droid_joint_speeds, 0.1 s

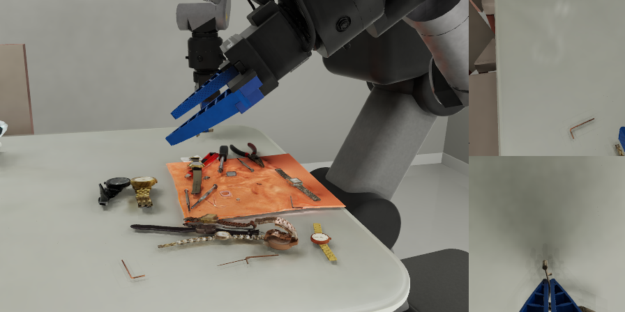R joints -57 -89 99 -120 120 -43 -20, 212 -340 19, -1 0 -100, 16 99 0, 1. L joints -6 19 29 -124 -134 -80 -67, 434 325 209, 78 -21 -59, -26 -97 0, 101. Camera 542 779 324, -33 -89 -31, -94 34 0

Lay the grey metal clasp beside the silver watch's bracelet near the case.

[-0.27, -0.44, -0.11, -0.45, -0.38, -0.27, -0.20, 1.00, 0.00, 0.00, 0.00, 0.00, 0.00, 0.00, 0.00, 0.00]
